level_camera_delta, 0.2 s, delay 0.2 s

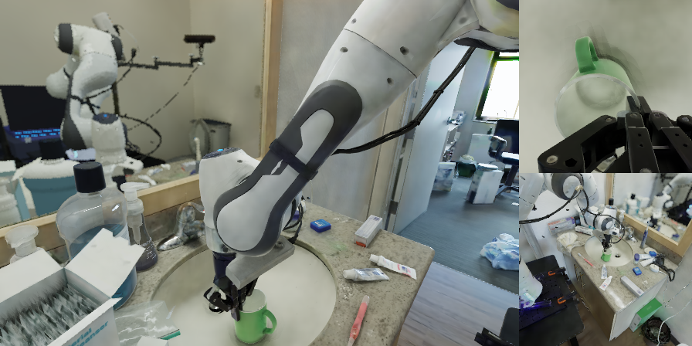R -29 464 432, 11 99 -6, -73 3 -69, 5. Camera 409, 1 33 94, 100 -4 0

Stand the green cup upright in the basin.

R501500499499500500535
